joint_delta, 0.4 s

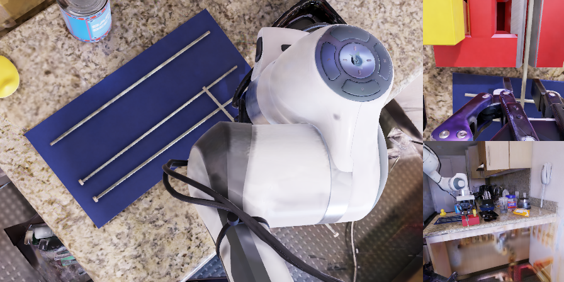R joints -5 3 7 -122 1 125 -41, 550 22 58, -1 0 -100, -67 74 1, 29. Camera 455 200 708, 10 -19 -98, -2 -98 19

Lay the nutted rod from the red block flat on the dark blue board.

R500496504489501510507501
